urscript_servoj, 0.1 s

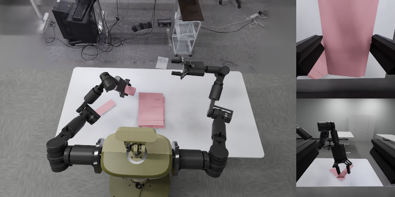R joints -32 72 97 -51 102 106 -70, 541 -178 506, 0 100 4, 100 0 4, 76. L joints -139 -97 133 -91 -32 104 -128, 537 114 204, 26 -32 -91, 89 -28 35, 66. Camera -142 -41 1379, 46 0 -89, 4 -100 2
servoj([-0.5572, 1.2577, 1.6996, -0.8825, 1.7833, 1.8505, -1.2249]) # right
rq_move(4) # right
servoj([-2.4302, -1.6958, 2.3256, -1.5920, -0.5585, 1.8168, -2.2387]) # left
rq_move(38) # left

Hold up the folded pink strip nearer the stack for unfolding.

rq_move(1) # right
servoj([-2.4306, -1.6970, 2.3185, -1.5947, -0.5599, 1.8184, -2.2460]) # left
rq_move(46) # left
